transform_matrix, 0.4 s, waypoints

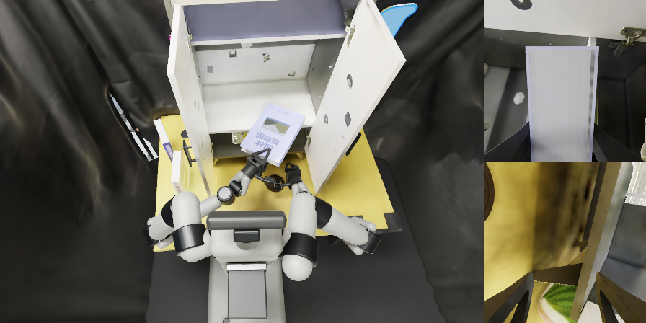R 423 -225 126, 88 16 -46, 43 19 88, 56. L 375 -102 371, 69 -71 10, 3 -12 -99, 34. Camera -176 11 1321, 48 -1 -88, -3 -100 -1
right matrix: -0.223 0.426 0.877 0.423 0.970 0.188 0.155 -0.225 -0.099 0.885 -0.455 0.126; gripper: 0.056
left matrix: -0.719 0.026 0.695 0.375 -0.692 -0.120 -0.712 -0.102 0.065 -0.992 0.104 0.371; gripper: 0.034

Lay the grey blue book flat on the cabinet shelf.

right matrix: -0.223 0.427 0.877 0.422 0.970 0.188 0.155 -0.225 -0.099 0.885 -0.456 0.126
left matrix: -0.337 0.029 0.941 0.470 -0.941 -0.025 -0.336 -0.087 0.013 -0.999 0.036 0.390; gripper: 0.000
